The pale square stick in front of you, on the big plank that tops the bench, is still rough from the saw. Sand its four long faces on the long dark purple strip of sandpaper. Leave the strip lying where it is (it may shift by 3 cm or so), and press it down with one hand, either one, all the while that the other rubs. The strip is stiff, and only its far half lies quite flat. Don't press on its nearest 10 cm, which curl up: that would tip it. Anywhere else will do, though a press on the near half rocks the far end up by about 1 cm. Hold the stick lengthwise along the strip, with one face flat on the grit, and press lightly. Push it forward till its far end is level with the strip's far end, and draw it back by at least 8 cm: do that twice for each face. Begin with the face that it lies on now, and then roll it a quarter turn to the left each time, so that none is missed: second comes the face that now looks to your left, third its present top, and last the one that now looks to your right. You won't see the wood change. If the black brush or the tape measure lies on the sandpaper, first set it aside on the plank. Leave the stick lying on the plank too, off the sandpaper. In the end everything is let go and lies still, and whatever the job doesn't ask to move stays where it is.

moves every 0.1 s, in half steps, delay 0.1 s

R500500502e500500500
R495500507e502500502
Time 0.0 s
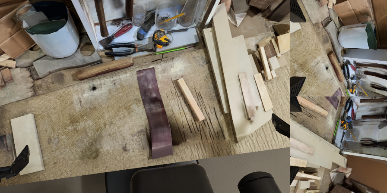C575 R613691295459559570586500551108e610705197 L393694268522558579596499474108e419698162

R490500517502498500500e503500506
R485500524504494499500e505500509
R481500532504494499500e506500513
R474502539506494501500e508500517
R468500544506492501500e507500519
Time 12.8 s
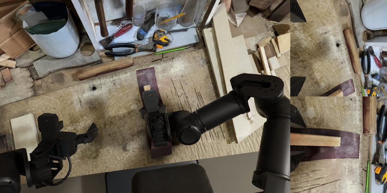C575 R506745303490588547598500521053e590664291 L441709283509583555600493493108e384659181

hold
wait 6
R499492504 L510504503496498501500
R499484510 L521506507494498501500
R496478514 L529510506494500499500
R496476514e495464509 L530512504494498499500
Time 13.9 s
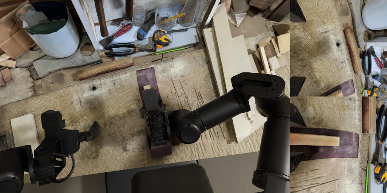C575 R506743304490588546598500521055e590662292 L443709284508584553600494495108e382658186

R496476514e493458509 L532512504492498501500
R498476516 L532512504492500501500
R498478514 L530510504494500499500
R497486508 L518508501
R498492512499500506460e506474503 L520508503496500501500
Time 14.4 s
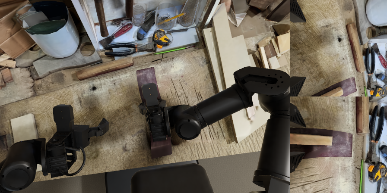C575 R505738307490588546598500521055e589655293 L449711286507587549600494497108e380654198

R502496514497500510460e516472498 L525510506494498501500
R509494519499500508460 L532512504492500499500
R508496517499500508472 L530512504494498499500
R506498517497500510485 L527510506494498501500
R504496517497500510500 L530512504492500501500
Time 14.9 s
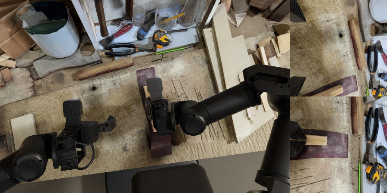C575 R505737310483588545597507521003e593652292 L455713288506589546600494500108e379651208

R505494519499502510500 L527510506494498499500
R504496513499502506500 L516508502
R505498511497500506500 L518508502496500501500
R500498514497500510500 L523510505494498501500
R505498521499502510500 L529512506494498499500
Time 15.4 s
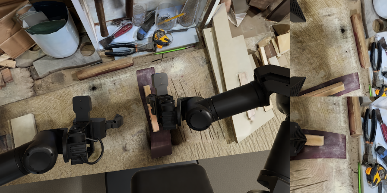C575 R506736313476587542596516521000e600651290 L461715289504591541600494502108e381648220

R505500519499500510500 L527512506494498499500
R508500517497500510500 L527512506492498501500
R508500517497502508500 L527510506492498501500
R505498519499502510500 L527510508
R502500512499500506500 L517506506498498500500
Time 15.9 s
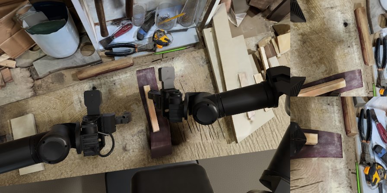C575 R506736317468586540594526521000e605651287 L468717291504593536600495504108e384646233

R506502513497502506500 L518508504496498499500e514484530
R502502512497500508500 L523508505494498499500e520480541
R507502519497502510500 L525508510494498501500
R506502517497500510500 L527508510
R508504517497500510500 L527510510496498501500
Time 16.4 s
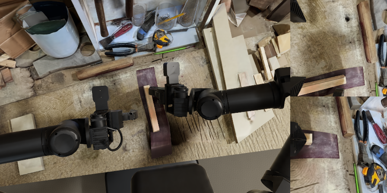C575 R507736321461584538592533521000e609651285 L473719293503595532600495507108e389642242

R506504517497502510500 L527512506494498501500
R508504517497502510500 L529510508494498499500
R505502509 L518506504e519482523
R507504511497502504500 L517506506496498499460e521478523
R502504512497500508500 L521508509496498501460
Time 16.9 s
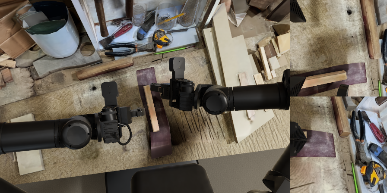C575 R507736325455582536589540520000e613651283 L479722294502596527599495509106e395641251

R506506517497500510500 L527510510496498499460
R508508515497502510500 L529510508494498499467
R508506515497502510500 L529510506494498499483
R506506515497500510500 L529510508494498499492
R508506517497500510500 L529512508494498499500
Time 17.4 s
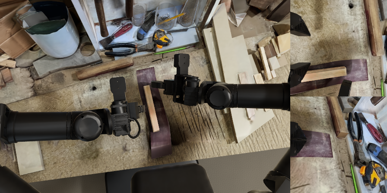C575 R508737328448578534585549519000e615652281 L485724296501597523599496511058e401639258

R507506511 L519506507
R507506511499502504500 L520508505496498499500
R503506510497500508500 L523512505494498499500
R506510513497500510500 L529512508494498499500
R508510517497502510500e509516491 L529512508494496499500
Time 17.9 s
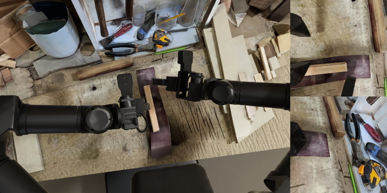C575 R508738332442575532581555518000e616653280 L490726298500598518599497513057e407640264

R506510515497502510500 L529512508496498499500
R506510515497502510500 L527514506494498499500
R506510513497500510500 L527514506494498499500
R505508509 L520508505
R505510507497502504500 L518508502496498499500
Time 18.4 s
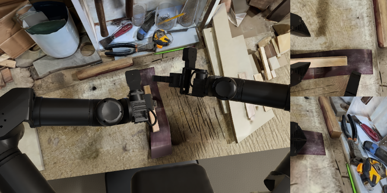C575 R509740335436570531576563517000e618655279 L497729300500599514599498516057e414642269

R501512504497500506500 L522512505e516526512
R503516506497500506500 L522514505496498499500e518530513
R503516505497500506500 L522514501494498499500
R502514502 L520510503
R502514502497500504500 L518510502496500499500
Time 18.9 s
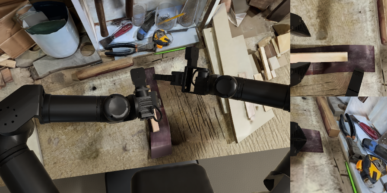C575 R509742337432567530573566516000e617656279 L501732302499599511598499518057e418646272

R500512502 L514510502
R502512500497500504500 L514508502496498499500e509524505
R500510500 L514508500e509526505
R502510500497500504500 L516508500
R500508500 L514506502498500500500
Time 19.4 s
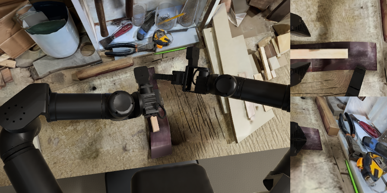C575 R509744339430565529571569515000e617658279 L503734302499600508598500519057e421649273

R502510500 L512506502
R500508500500500502500 L510506499
R500508498 L508506499498500500500
R502508498498500502500 L508504499
R500506498 L506502499e500516500
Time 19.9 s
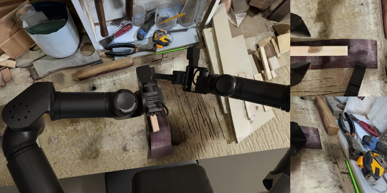C575 R509745339429564529569571515000e616658279 L505735303499600507598500520057e423650274

R500508498 L505502497e498516498
R501508496 L505502497
R500508498
R500508498
R500508498
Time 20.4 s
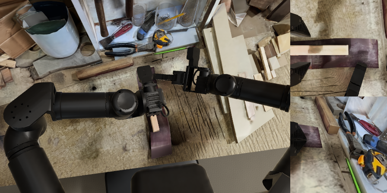C575 R509746339428564529569571514000e616659279 L506735303499600506598500519057e423652274

R501510496
R500510498
R500508498
R503510496
R503512496
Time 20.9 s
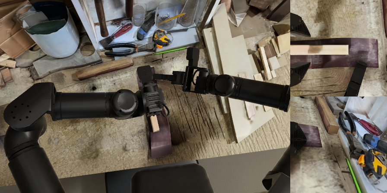C575 R509747339428563529569571514000e616659279 L506735303499600506598500519057e423652274

R503512496
R505510495
R505510495
R505510495
R505510495
R505508495
R505508495
R503508494
R503508494
R505508495
R505508495
R503508494
R503508494
R505508495
R505508495 L500512500
R503508494 L500524500
R503508494 L500532500
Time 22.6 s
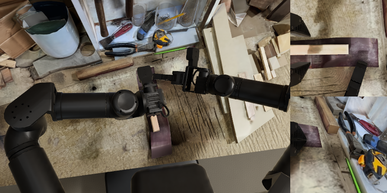C575 R509747340428563529568572515000e615660279 L506736303499600507598500519057e423653274

R505508495 L500532500
R505508495 L500532500498498500500
R503508494 L500532500
R503508494 L500528502
R505508495 L500516500500500500460
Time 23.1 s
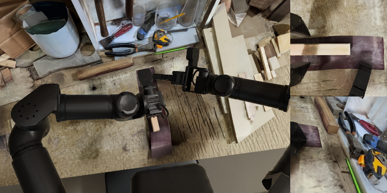C575 R509747340428563529568572515000e615660279 L506744303499600506598499520057e424656274

R505508495 L500506500500500500460
R503508494 L500502500500498500460
R503508494 L500502500500500500470
R505508495 L500502500500500500475
R505508495 L500502500500500500475
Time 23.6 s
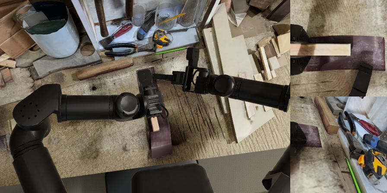C575 R509747340428563529568572515000e615660279 L506745303499600506598499520026e425657274

R503508494 L498502498500500500475
R503508494 L497502510
R505508495 L495502523
R505508495 L491504533
R503508494 L487504537
R503508494 L485504536
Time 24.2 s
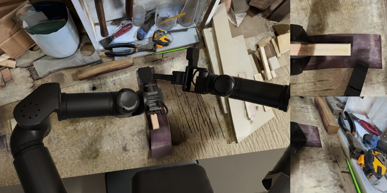C575 R509747340428563529568572515000e615660279 L506745306500600506598499519026e425656275

R505508495 L485506536504496503490
R505508495 L485506536
R503508494 L485506536e500512498
R503508494 L486506526e498514498
R505508495 L489506521
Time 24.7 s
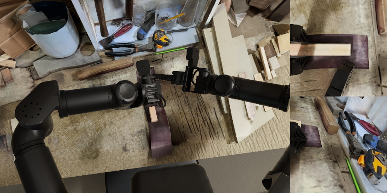C575 R509747340428563529568572515000e615660279 L505745314499600507598499519026e426657275

R505508495 L486506528
R503508494 L485506534
R503508494 L483506534
R505508495 L483506536504498503490
R505508495 L483506536
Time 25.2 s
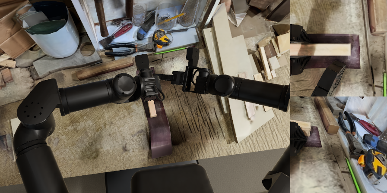C575 R509747340428563529568572515000e615660279 L504746319500600507598499519026e427657275

R503508494 L483506536
R503508494 L481506536
R505508495 L483504524e500514498
R505508495 L490504499e493518495
R503508494 L499504478
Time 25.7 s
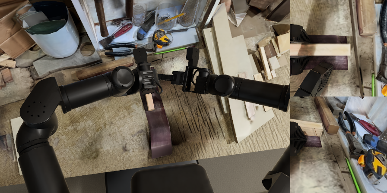C575 R509747340428563529568572515000e615660279 L501746326499600509598499519026e429658276

R503508494 L502504468
R505508495 L505504464
R505508495 L507504465
R503508494 L505506464496500499490
R503508494 L505506464
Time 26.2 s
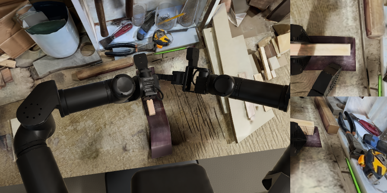C575 R509747340428563529568572515000e615660279 L502746320499600509598499520026e426659275

R505508495 L505506462
R505508495 L504506470
R503508494 L504506470
R503508494 L503506466
R505508495 L505506462496502499490
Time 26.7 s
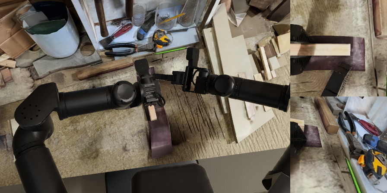C575 R509747340428563529568572515000e615660279 L504745314499600509598499521026e425660274

R505508495 L503506462
R503508494 L504504460e498492500
R503508494 L504504460e500490502
R505508495 L504504460496502501490
R505508495 L503504462
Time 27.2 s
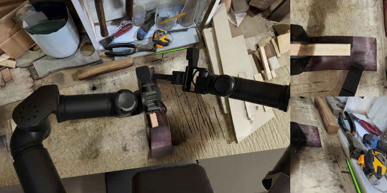C575 R509747340428563529568572515000e615660279 L505745307500600508598498521026e424659274

R503508494 L502506472
R503508494 L497506495
R505508495 L492506513
R505508495 L490506525
R505508495 L489506535
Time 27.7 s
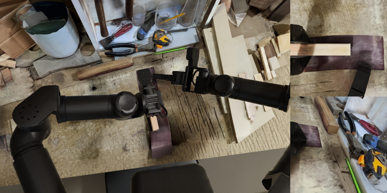C575 R509747340428563529568572515000e615660279 L506745304500600506598499519026e424659274

R503508494 L487506539
R503508494 L485506538
R505508495 L483506538
R505508495 L483506538504496503490
R503508494 L484504526
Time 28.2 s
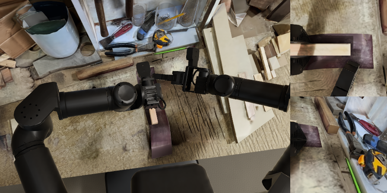C575 R509747340428563529568572515000e615660279 L505746312500600506598498519026e425658274

R503508494 L486504526
R505508495 L486504530
R505508495 L485506536
R505508495 L485506536
R503508494 L483504536
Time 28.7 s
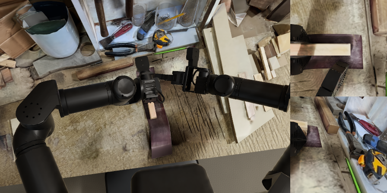C575 R509747340428563529568572515000e615660279 L504746318500600507598499519026e427658275

R503508494 L483504536502496502490
R505508495 L483504536
R505508495 L485504536
R503508494 L486504524
R503508494 L492504501e493514495
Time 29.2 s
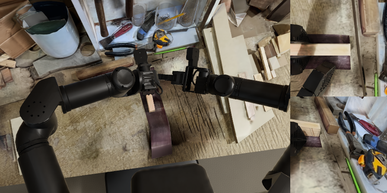C575 R509747340428563529568572515000e615660279 L502746325500600508598499519026e429657276

R505508495 L497504481e487516492
R505508495 L502504470
R505508495 L505504464
R503508494 L507504465
R503508494 L505504464
